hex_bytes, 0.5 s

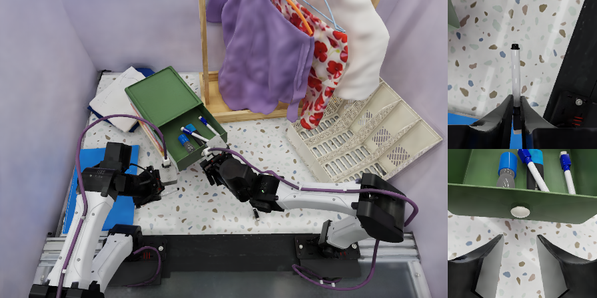R -36 791 387, -57 33 75, 78 -8 62, 43. L -187 821 287, 60 78 19, 32 -1 -95, 9. Camera 973, 1 88 48, 100 -1 0

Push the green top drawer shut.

83A7E49478018007E67CD800800800800800800FFF
